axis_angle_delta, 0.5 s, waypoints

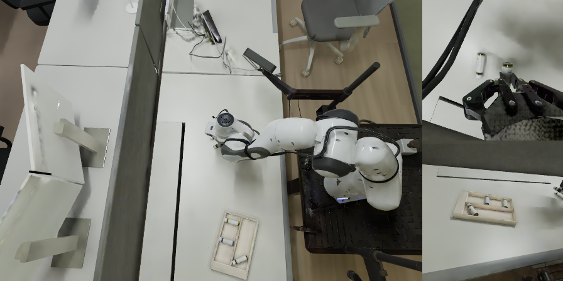R 598 -225 76, 0 1 -100, -46 89 0, 23. Camera 649 151 1325, 0 -30 -95, -100 -1 0

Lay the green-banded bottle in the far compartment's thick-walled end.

position: -2.4 22.8 1.8; rotation: -0.03 0.03 -1.00 15.1; gripper: 0.0
